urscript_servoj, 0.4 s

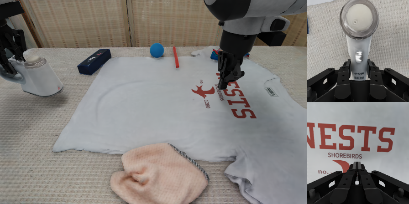R joints 1 16 3 -138 -2 154 50, 493 -215 58, 0 0 -100, -100 0 0, 1. L joints 4 14 11 -128 -4 142 79, 526 389 118, -1 0 -100, -96 27 1, 29. Camera 102 -15 346, 74 1 -67, -1 -100 -3
servoj([0.0196, 0.2713, 0.0479, -2.4135, -0.0268, 2.6828, 0.8704]) # right
rq_move(251) # right
servoj([0.0755, 0.2499, 0.1888, -2.2339, -0.0762, 2.4711, 1.3750]) # left
rq_move(169) # left

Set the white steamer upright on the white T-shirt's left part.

rq_move(255) # right
servoj([0.0696, 0.2258, 0.1922, -2.2542, -0.0645, 2.4738, 1.3603]) # left
rq_move(255) # left
